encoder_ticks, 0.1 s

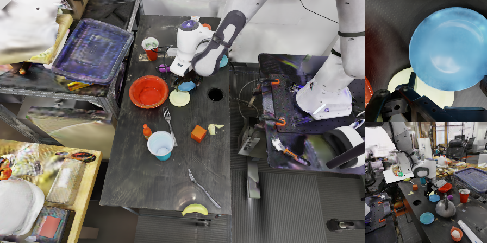R joints -18 34 9 -125 4 159 -117, 548 -64 13, 3 11 -99, -98 -21 -5, 83. Camera 524 568 943, 3 -44 -90, -100 -5 -1
1848,2436,2147,629,2088,3857,715,83

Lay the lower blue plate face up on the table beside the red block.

1839,2358,2158,595,2094,3812,717,70
